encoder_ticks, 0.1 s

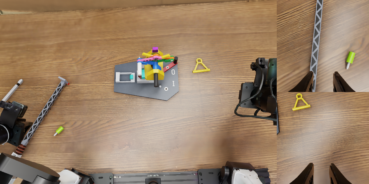R joints -8 63 69 -71 -1 1, 246 -282 235, 43 -5 -90, -14 -99 -1, 21. L joints 61 88 61 -61 31 84, 206 438 125, 47 -23 -85, -42 -91 1, 26. Camera 34 27 900, 33 2 -94, -4 -100 -4
1960,2770,2834,1236,2033,2060,21,2744,3048,2741,1355,2403,2998,26

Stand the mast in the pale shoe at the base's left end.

1959,2766,2839,1233,2034,2055,21,2761,3114,2758,1372,2405,3060,26
